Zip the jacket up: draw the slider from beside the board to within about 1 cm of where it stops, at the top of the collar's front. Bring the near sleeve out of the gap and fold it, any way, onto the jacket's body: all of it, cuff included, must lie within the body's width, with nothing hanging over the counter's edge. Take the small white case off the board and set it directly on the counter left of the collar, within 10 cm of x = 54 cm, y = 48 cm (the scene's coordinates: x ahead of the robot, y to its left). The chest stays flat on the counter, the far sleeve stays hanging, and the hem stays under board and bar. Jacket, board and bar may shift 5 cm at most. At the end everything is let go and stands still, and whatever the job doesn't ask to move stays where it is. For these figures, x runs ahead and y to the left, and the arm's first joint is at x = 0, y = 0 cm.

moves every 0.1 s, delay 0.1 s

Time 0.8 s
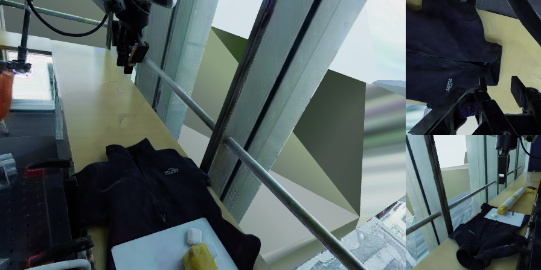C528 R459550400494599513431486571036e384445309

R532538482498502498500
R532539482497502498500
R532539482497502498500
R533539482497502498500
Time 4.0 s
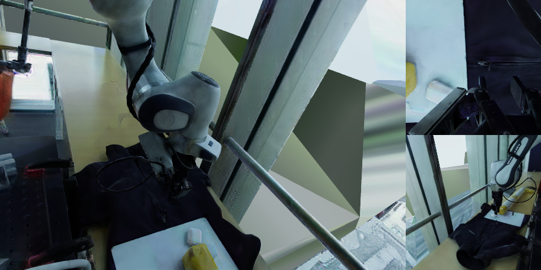C528 R508619369498600501449498586036e432472331

R510502498
R509501499
R508500499
R508500498
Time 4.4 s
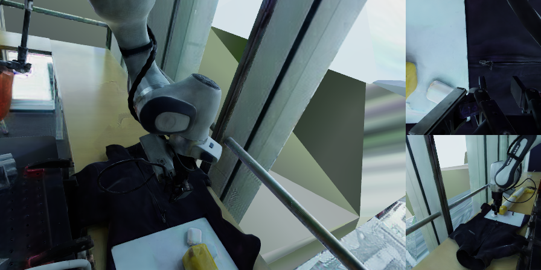C528 R508620369498600501449498586036e433473332

R507500498
R505501498
R503501499
hold
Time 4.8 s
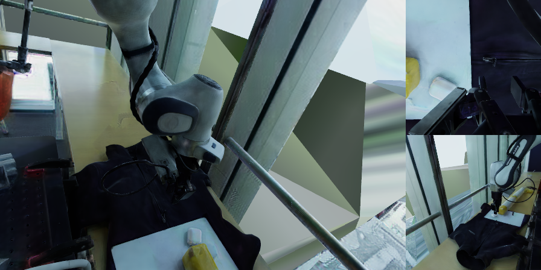C528 R510619368499600501448499586036e433474332

hold
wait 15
R496512502
R494525503
R494525503
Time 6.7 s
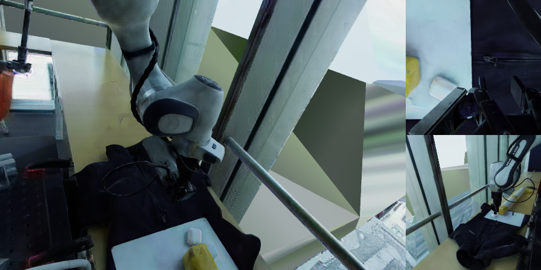C528 R510620369499600500448499585036e434474332

R496531502
R498530502
R500528502
R502525503
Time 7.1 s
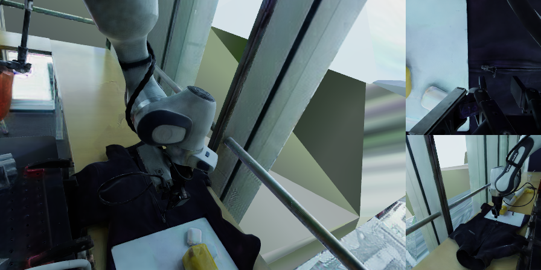C528 R508628369499600500447499585036e436478334

R503522503
R504519503
R504517503
R504513503
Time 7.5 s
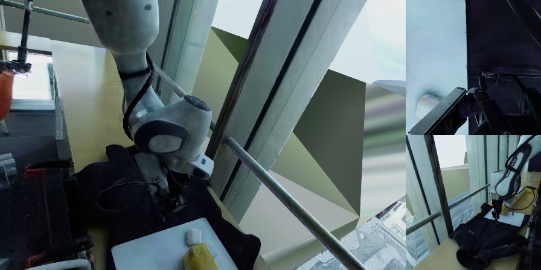C528 R508633368499600500447500585036e438482335

R504513503
R504512503
R504513503
R504511503
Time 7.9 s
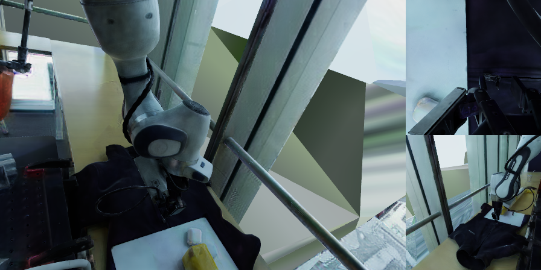C528 R508636368499600500447500585036e439483336

R503509503
R503507503
R503505503501502499464
R503504503501502499464
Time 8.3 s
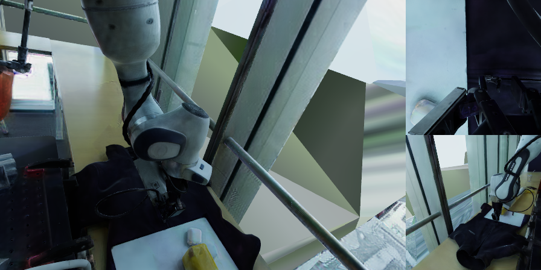C528 R508637369499600500447500585035e439485336

R503504503501502499467
R502504502501502500477
R501503502501502500487
R503502498500502500495
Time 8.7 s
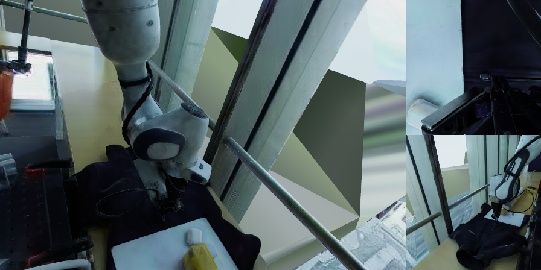C528 R508638370499600500447499585005e440485336

R504501497
R503500498
R503499498
R504499497
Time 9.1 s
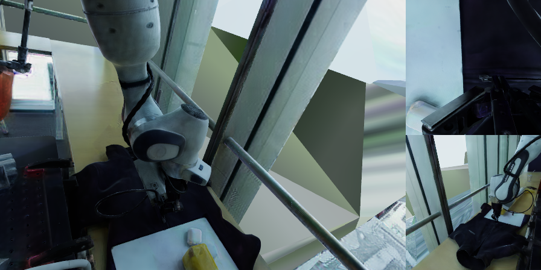C528 R508639370499600501448499585005e440486336

R504499497
R504499498
R503499498
R503499498
R503499498
R503499498
R503499498
R503499498
R503499498
R503499497
R496498510
R488497522
R481496535
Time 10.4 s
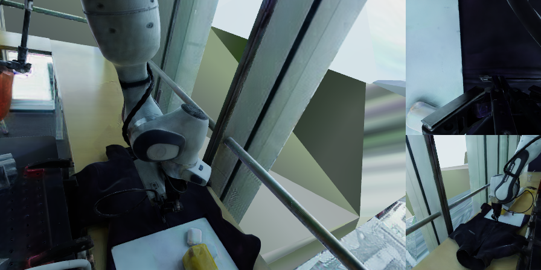C528 R508639370499600501449499586005e440486337

R474496546
R478496540
R477496541
R477496541
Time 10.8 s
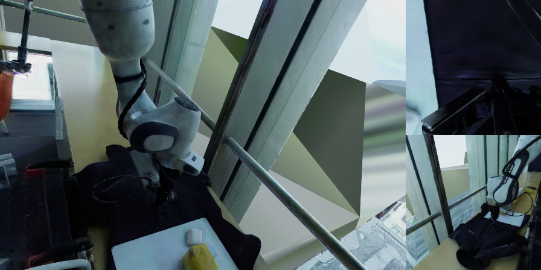C528 R502639380499600501449499586005e437486341

R483496532
R480496536
R479496539
R483496533
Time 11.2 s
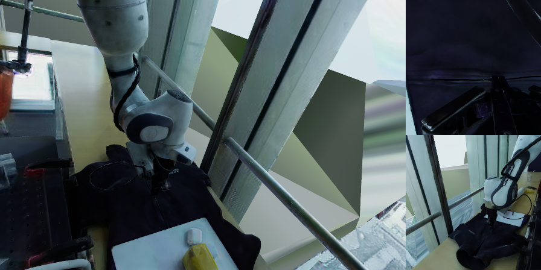C528 R497639388499600501449499586005e434486345

R480496537
R478496540
R482495533
R480495537
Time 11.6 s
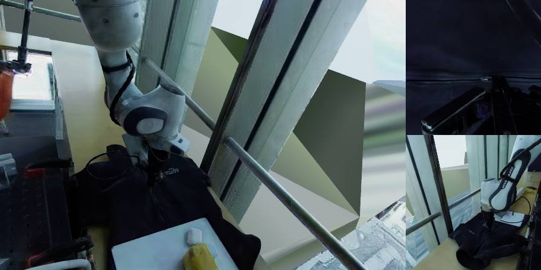C528 R491639397500600501449499586005e431487349

R478495540
R483495533
R480496536
R479496539
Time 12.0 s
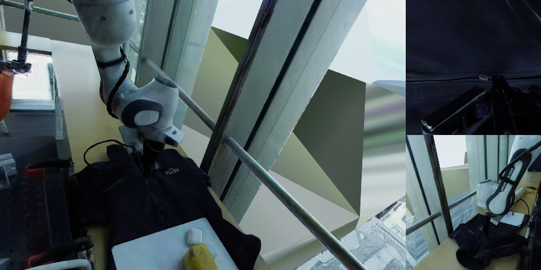C528 R486639406500600501450499586005e428488353

R483496532
R481496536
R479496539
R483496532
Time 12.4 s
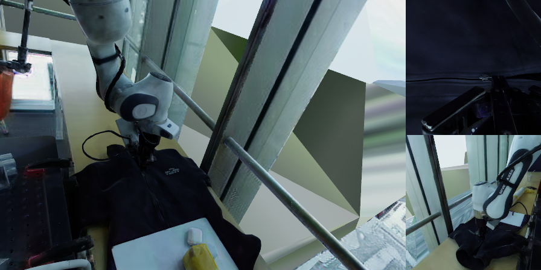C528 R481639415500600501450499586005e425489357

R480496536
R479496539
R483496531
R482496534
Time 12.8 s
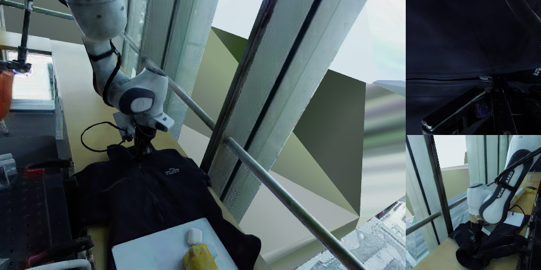C528 R475639424500600501450499586005e422491360

R481496534
R485496528
R485497528
R486497526
